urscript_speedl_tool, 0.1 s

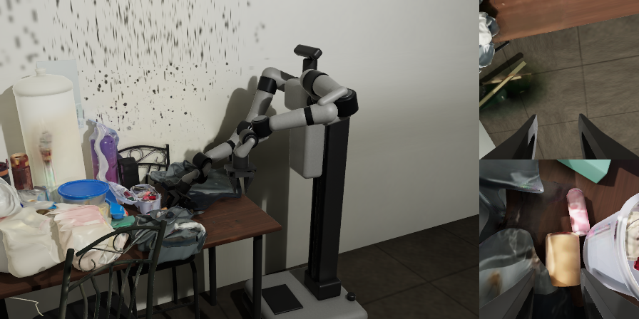R -298 834 1701, -60 75 -27, -68 -31 66, 39. L 2 651 1470, 0 100 0, 96 0 26, 36. Camera 867, 0 34 94, 100 0 0

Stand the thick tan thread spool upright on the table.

speedl(in_tool([0.002, 0.018, 0.037, 0.00, 0.00, 0.00]), a=5) # right
rq_move(142) # right
speedl(in_tool([0.000, 0.000, 0.000, 0.00, 0.00, 0.00]), a=5) # left
rq_move(150) # left
